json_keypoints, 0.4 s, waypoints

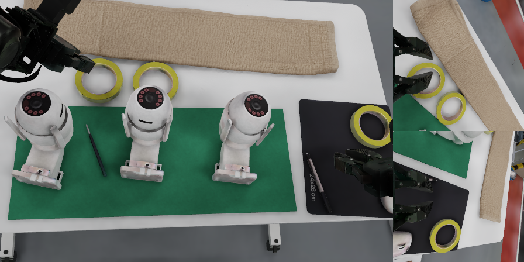R 392 -461 61, 56 10 -82, 19 -98 1, 23. L 621 117 59, 38 -32 -87, -64 -77 0, 33. Camera 152 -3 851, 35 -15 -93, -5 -99 14
{"right": {"points": [324.2, -472.9, 159.7, 387.4, -439.5, 60.9, 395.7, -481.9, 61.3]}, "left": {"points": [575.3, 155.2, 162.6, 604.2, 96.2, 58.8, 638.0, 137.0, 58.5]}}

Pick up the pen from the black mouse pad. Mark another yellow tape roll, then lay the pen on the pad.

{"right": {"points": [284.2, -422.9, 146.6, 347.9, -389.2, 48.3, 355.9, -430.9, 48.3]}, "left": {"points": [575.5, 155.4, 158.8, 604.2, 96.2, 54.9, 638.5, 137.7, 54.6]}}
